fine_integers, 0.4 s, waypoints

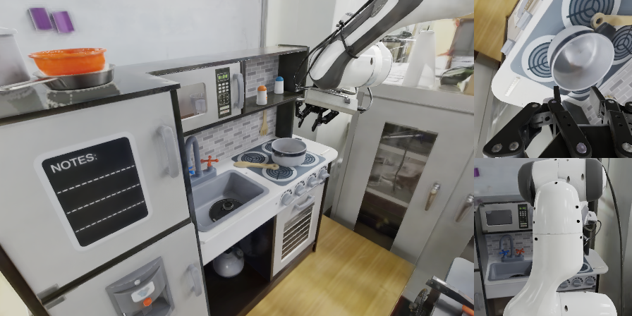R 658 -234 143, 38 -11 -92, 76 60 25, 42. Camera 238 455 458, 65 -58 -49, -68 -74 -3
65760,-23403,14291,12504,24344,1078,4229

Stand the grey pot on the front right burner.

68002,-26512,9572,5970,27358,-1120,3641
